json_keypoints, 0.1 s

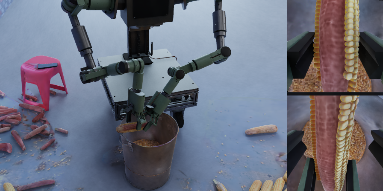R 540 -219 387, 8 -13 -99, -92 -40 -3, 69. L 530 -172 360, 27 -69 -67, -93 -38 2, 46. Base. Camera 1708 -516 1392, -79 24 -56, 29 96 0
{"right": {"points": [530.3, -204.0, 505.3, 581.1, -201.5, 387.9, 499.7, -237.2, 385.6]}, "left": {"points": [498.4, -89.1, 441.3, 499.8, -184.2, 361.1, 560.7, -159.5, 359.8]}, "base": [0.0, 0.0, 0.000]}

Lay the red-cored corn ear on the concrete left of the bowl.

{"right": {"points": [527.7, -204.4, 509.7, 578.1, -201.9, 391.9, 495.7, -237.9, 390.2]}, "left": {"points": [498.3, -89.3, 441.5, 520.9, -175.7, 360.7, 539.4, -168.2, 360.4]}}
